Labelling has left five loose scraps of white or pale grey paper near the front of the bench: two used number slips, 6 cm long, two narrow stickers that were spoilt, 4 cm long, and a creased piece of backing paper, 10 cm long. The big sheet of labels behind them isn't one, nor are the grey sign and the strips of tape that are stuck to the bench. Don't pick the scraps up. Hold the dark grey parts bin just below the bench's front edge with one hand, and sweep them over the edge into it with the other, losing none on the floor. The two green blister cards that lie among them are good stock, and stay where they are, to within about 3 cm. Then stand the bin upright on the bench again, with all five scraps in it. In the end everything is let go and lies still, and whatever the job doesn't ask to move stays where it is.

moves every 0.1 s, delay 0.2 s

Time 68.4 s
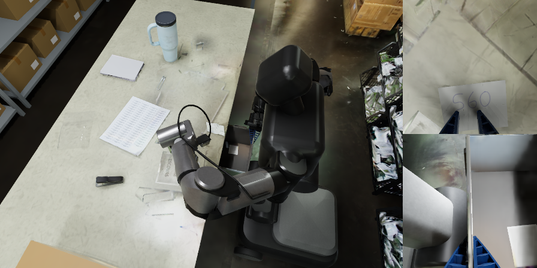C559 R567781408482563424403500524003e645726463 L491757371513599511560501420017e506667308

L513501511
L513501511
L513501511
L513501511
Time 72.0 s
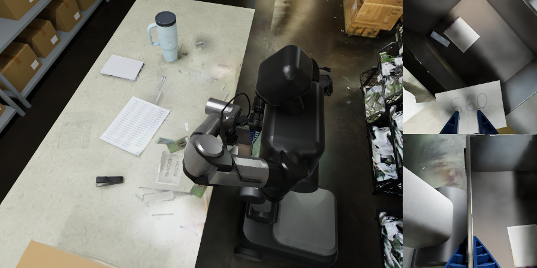C559 R567781408482563424403500524003e645726463 L532757395514598511560500420017e504664332

L487478516e500501505
L480472525e500501510
L488482519
L497494506
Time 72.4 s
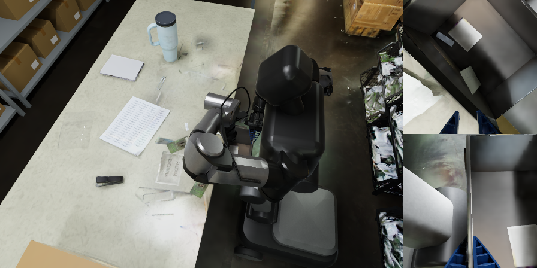C559 R567781408482563424403500524003e645726463 L528750400514599510559500419017e504664333

hold
hold
L497499505e500501504
L488500516e500505513
L478502528e500509523
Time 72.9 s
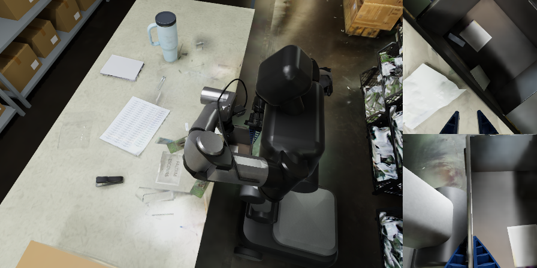C559 R567781408482563424403500524003e645726463 L527749402514599511559500419017e504664336

L474505532e501512527
L477506528e502512526
L485505519e502509518
L494502508e501504508
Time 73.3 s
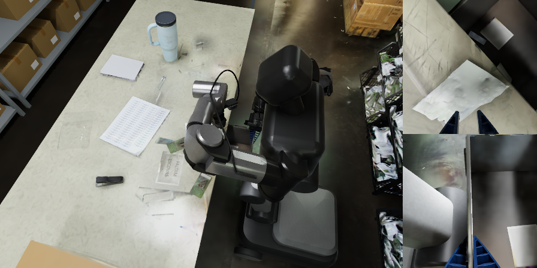C559 R567781408482563424403500524003e645726463 L519749413513599511559501419017e504667343

hold
hold
hold
hold
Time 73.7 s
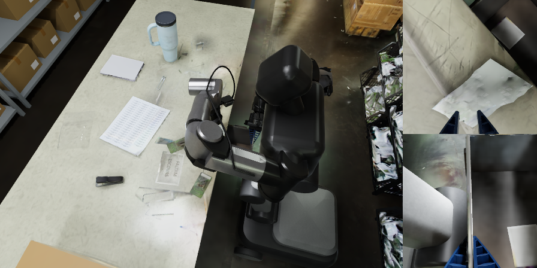C559 R567781408482563424403500524003e645726463 L516750416514599511559500419017e505669347

L500502499
L500504499
L499505499
L499504499
L499504499
L499504499
L498505499
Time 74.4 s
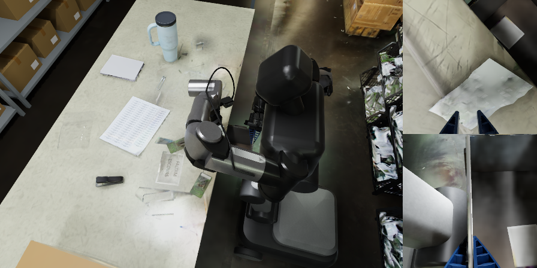C559 R567781408482563424403500524003e645726463 L516752416514598510559500419017e504670347

L498504499e501496500
L498504499e501496501
L498503499
L499502499
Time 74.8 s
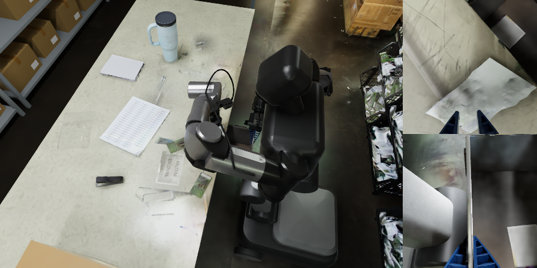C559 R567781408482563424403500524003e645726463 L515754415514598510559500419017e504670346

L499502500
L499503500
L499503500
L500503500
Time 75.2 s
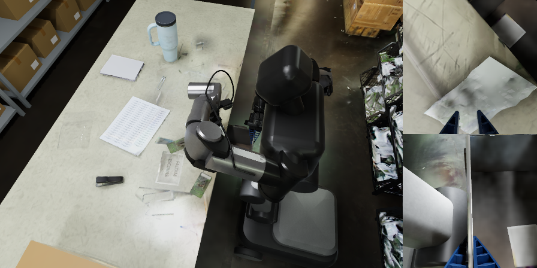C559 R567781408482563424403500524003e645726463 L515754415514598510559500419017e504670346

L500503501
L500503501
L499503500
L499503500
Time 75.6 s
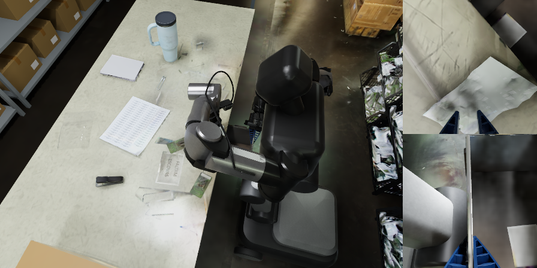C559 R567781408482563424403500524003e645726463 L515755415514598510559500419017e504670347

L499503500
L499503500
L499503500
L499503500
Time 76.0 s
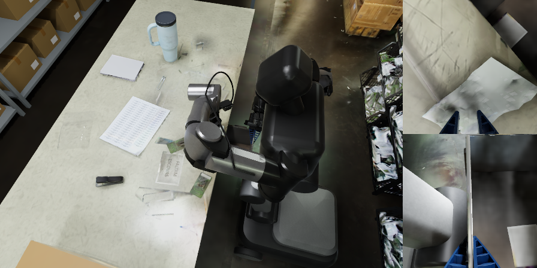C559 R567781408482563424403500524003e645726463 L515756415514598510559500419016e504670347

L500500500
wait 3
L506500499
L511500497
L514501496
L514501496
L515501496
L515501495
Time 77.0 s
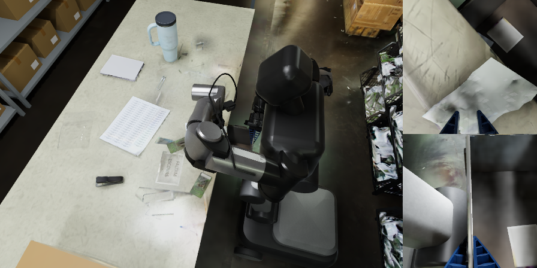C559 R567781408482563424403500524003e645726463 L519756414513598511559501420016e504669346

L515501495
L514501495
L510500497e498504499
L510500497e498505499
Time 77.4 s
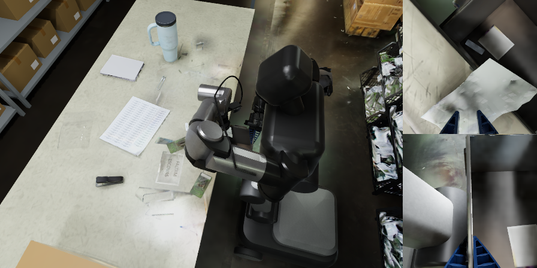C559 R567781408482563424403500524003e645726463 L525756413514598511559501420016e505668346

L514501497
L516501496
L515500496
L515500496
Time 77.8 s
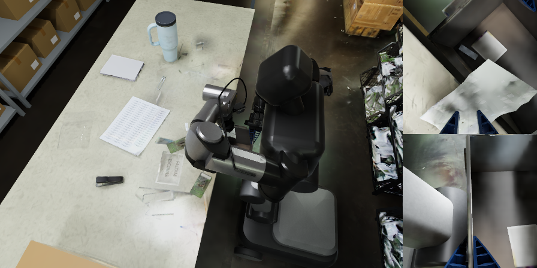C559 R567781408482563424403500524003e645726463 L530756411513599511560501420016e504669346

L515500497
L514500497
L506494499e499504499
L499487501e498503497
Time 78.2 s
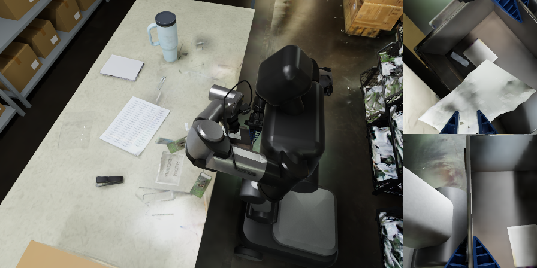C559 R567781408482563424403500524003e645726463 L536757410514599510560500420016e505667346

L482479507
L468475509
L476484507
L493494503
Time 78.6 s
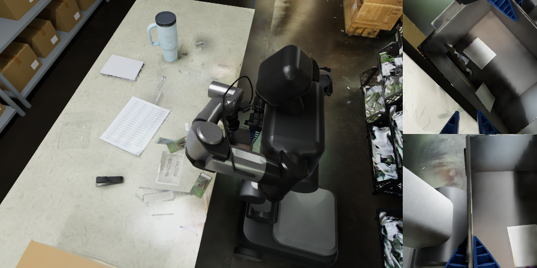C559 R567781408482563424403500524003e645726463 L532751410514599510558500419016e505668345

hold
hold
hold
L494499502500502500500
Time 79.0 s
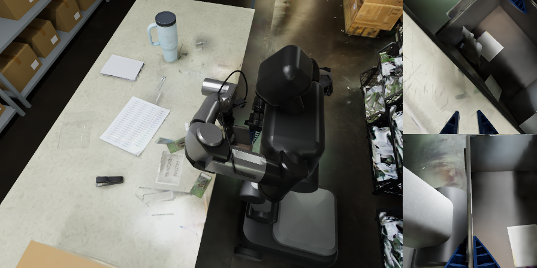C559 R567781408482563424403500524003e645726463 L528748412514599510559500419016e505667344

L488498502500504500500
L486498502500504500500
L486498502499504500500
L486498502499504501500e502495503
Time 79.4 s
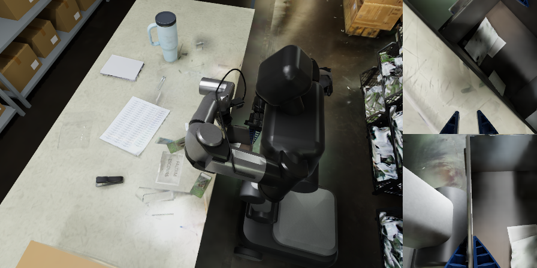C559 R567781408482563424403500524003e645726463 L525748412514599510556501417016e505667344

L487498502500504501500e503493502
L488498502
L487499502500502501500
L486500501499504501500
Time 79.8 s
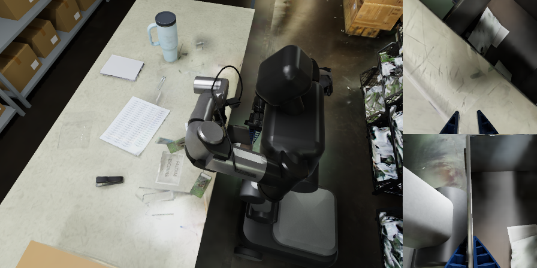C559 R567781408482563424403500524003e645726463 L520747413513599508550501414016e505667345

L486500501499504501500
L485500501500503500500
L485500501500504500500e502496503
L485500502499504501500e503495505
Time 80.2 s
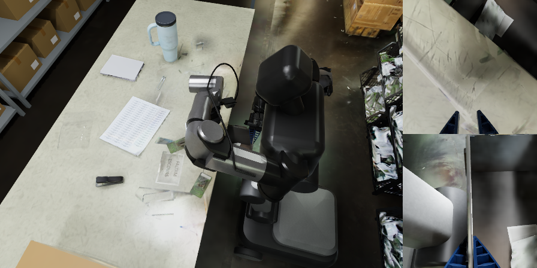C559 R567781408482563424403500524003e645726463 L514746414512599507545501411016e505667346

L488500502
L489501501500503501500
L486501501500504501500
L484502501499504501500
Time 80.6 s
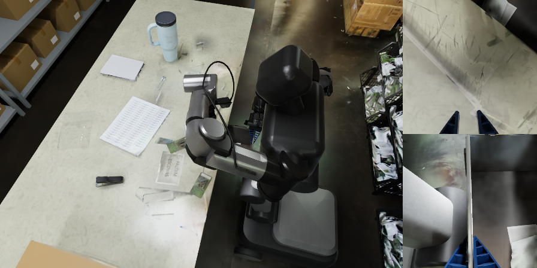C559 R567781408482563424403500524003e645726463 L509746414512599506541501409016e506666348

L485503502499504501500e503498507
L485503502500503501500e503497506
L484501502500503501500
L488501501500503501500
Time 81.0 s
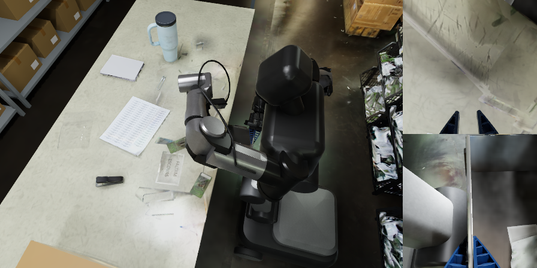C559 R567781408482563424403500524003e645726463 L503747415511599505535501406016e506667349

L489503501499503500500
L487504501499504501500
L485505501499503501500
L485505501499504501500
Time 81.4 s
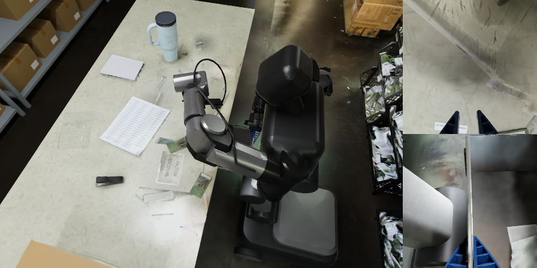C559 R567781408482563424403500524003e645726463 L498747416510599504529501404016e507668352

L485505501500504501500e503499508
L487504501500503501500e504498507
L487502500499502501500
L493502500
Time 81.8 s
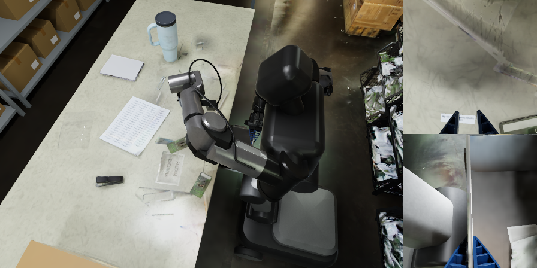C559 R567781408482563424403500524003e645726463 L493749416509600503523501403016e507669354

L494503500500502500500
Re501500499 L496503500e500502502
L494503500
Re501499500 L496502500e499505502
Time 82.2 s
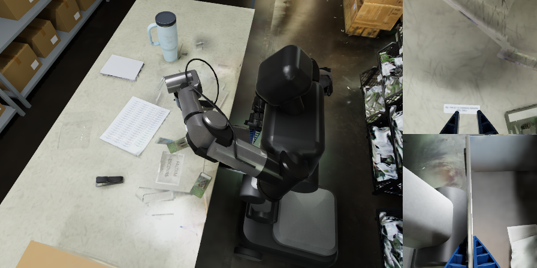C559 R567781408482563424403500524003e645726463 L489749417509600503520501402016e508670356

L495502500500501500500
Re501499500 L497502501e499506501
L496503501499501501500
Re501499500 L498502500e499506501
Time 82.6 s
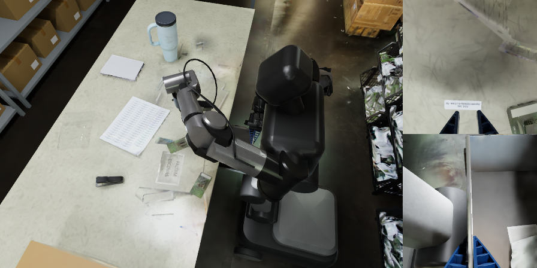C559 R567781408482563424403500524003e645726463 L488750417509600502519501402016e508671357

L496502500500501500500
Re501499500 L497502500e498506500
L496502500
Re501500499 L498502500e499506501
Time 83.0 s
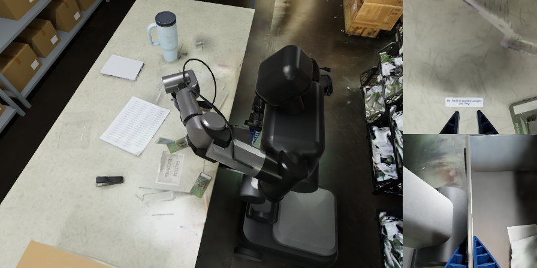C559 R567781408482563424403500524003e645726463 L486750417508600502518500402016e507673357

L497502500500501501500
L496502501500502500500
Re501499500 L497502501e500505503
L498502500
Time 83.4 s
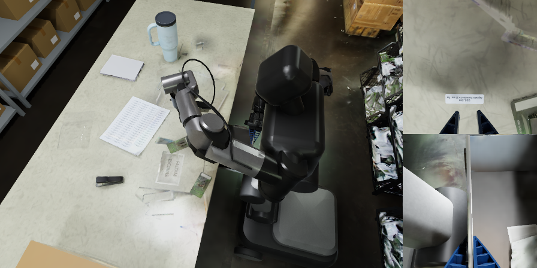C559 R567781408482563424403500524003e645726463 L485750417508600502517501401016e507675358

Re501499500 Le499505500
L497501500
L497502500500501500500
Re501499500 L497502500e500504501
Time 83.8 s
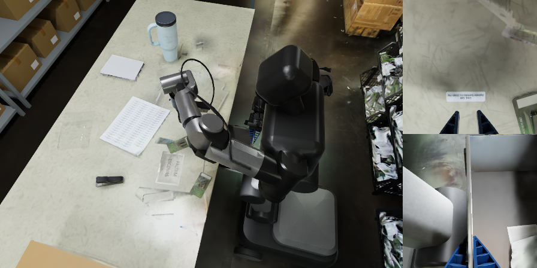C559 R567781408482563424403500524003e645726463 L484751417508600502516500401016e507677358

L497502500
Re501500499 Le500505501
L498501500500501500500
L497502500
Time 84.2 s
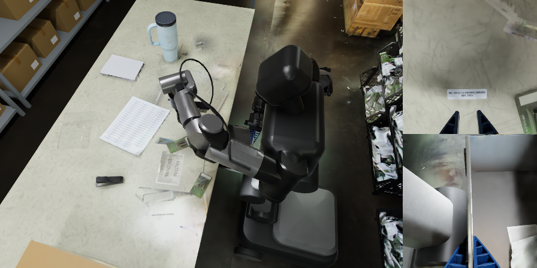C559 R567781408482563424403500524003e645726463 L483751417508600502515500401016e507678359

Re501499500 L497502500e500504502
L497502500499501501500
hold
hold
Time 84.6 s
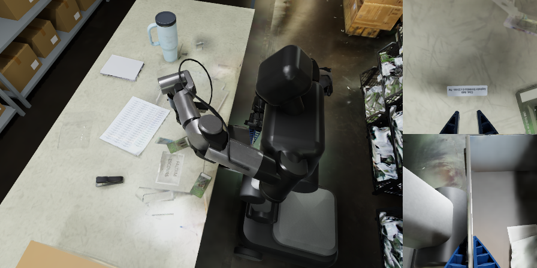C559 R567781408482563424403500524003e645726463 L482751417507600501513500401016e507679360

hold
hold
L498506499500500502500
L496512498500500503500
L496515498499500503500
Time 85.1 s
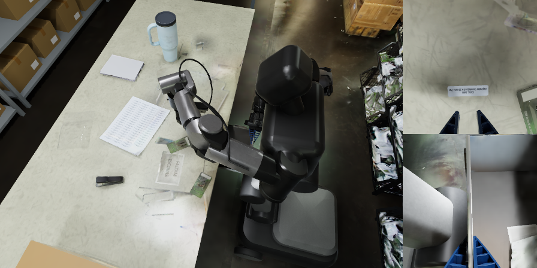C559 R567781408482563424403500524003e645726463 L482752418507600501513500401016e507679360

L497511498499500503500e501493500
L500508500e502490501
L498504498
L501503500
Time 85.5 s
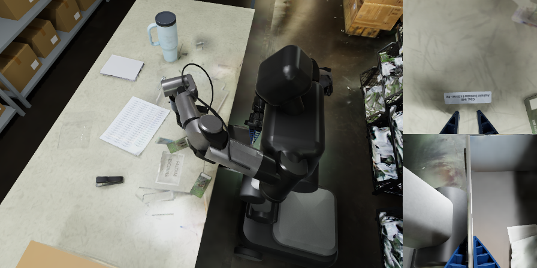C559 R567781408482563424403500524003e645726463 L481757417503600500513500401016e507679359

L505501501501500499500
L510500501501500498500
L513500502501500497500
L515500503501500497500
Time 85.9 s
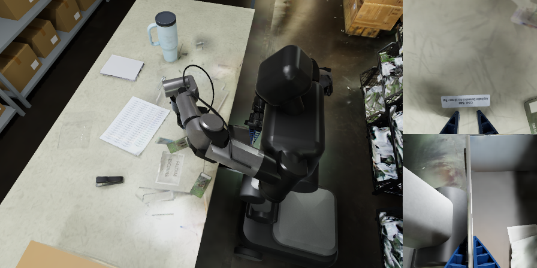C559 R567781408482563424403500524003e645726463 L482758417503600500512500401016e507678359

L515500503501500497500e502492500
L515500503e502491501
L510500500499507499500
L508500500500513499500
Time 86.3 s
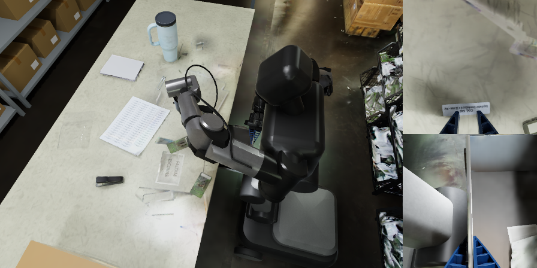C559 R567781408482563424403500524003e645726463 L488758418507600501512500401016e507676358

L507500501500514498500
L506500500500515499500
L510500499500509498500
L514500498500504497500
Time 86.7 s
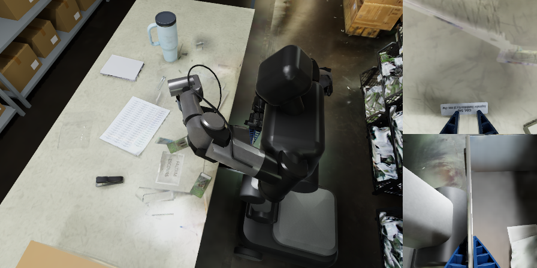C559 R567781408482563424403500524003e645726463 L491758418508600499495500400016e507676358

L516500498500502497500
L516501498500502497500e502490498
L516500498500502497500e502489499
L513500496499502499500
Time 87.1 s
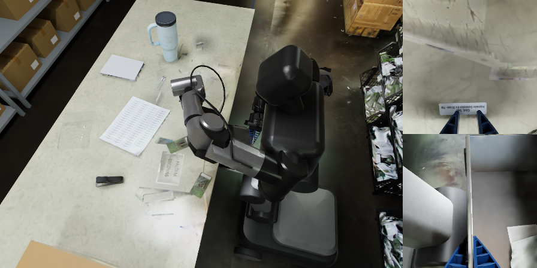C559 R567781408482563424403500524003e645726463 L496758417512599499488500401016e507675358

L512500498500502499500
L513500499500501498500
L515500498
L516500498
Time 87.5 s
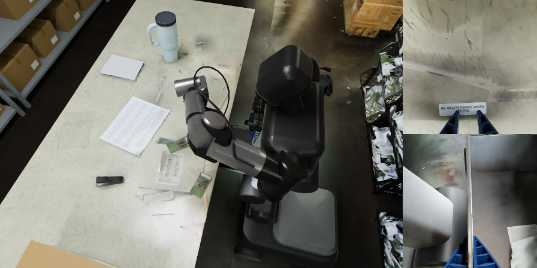C559 R567781408482563424403500524003e645726463 L501758416514599498485500401016e507672357

L516500498500501498500
L516500498
L516500498e502492499
L514500499500500498500e502493500
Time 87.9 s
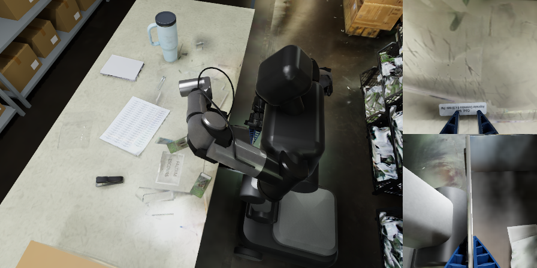C559 R567781408482563424403500524003e645726463 L507758415516599497485500401016e507671356

L512500498
L513500498
L516500497
L516500497
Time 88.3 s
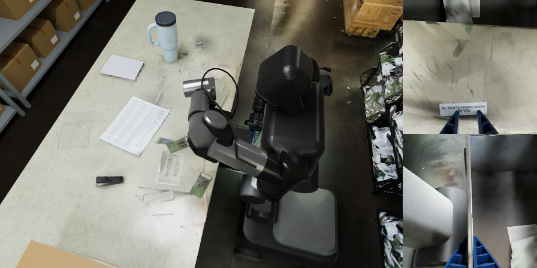C559 R567781408482563424403500524003e645726463 L513758415517598497485500401016e508669355

L515500498
L515500498
L513500498
L513500498e498503498
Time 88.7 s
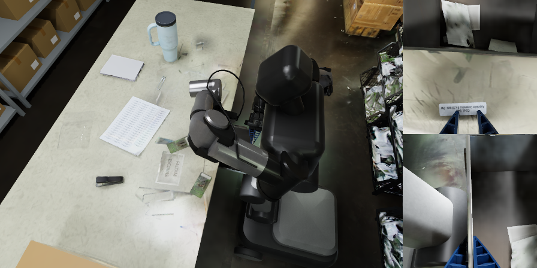C559 R567781408482563424403500524003e645726463 L519758414517598497485500401016e508667354

L514500498e497505498
L516500498
L516500498
L515500498
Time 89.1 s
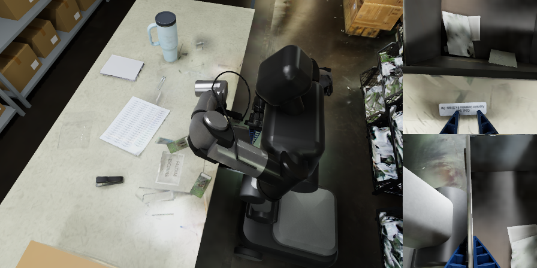C559 R567781408482563424403500524003e645726463 L524758413517598497485500401016e508667354

L515500498
L513500498e498505499
L514500498e498506500
L516501498
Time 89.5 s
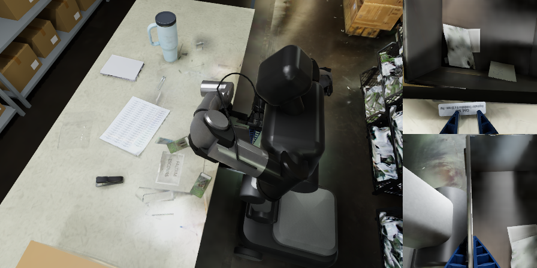C559 R567781408482563424403500524003e645726463 L530757412517598497485500401016e508666354

L516500499
L512500499
L503494499
L496488499e497501494
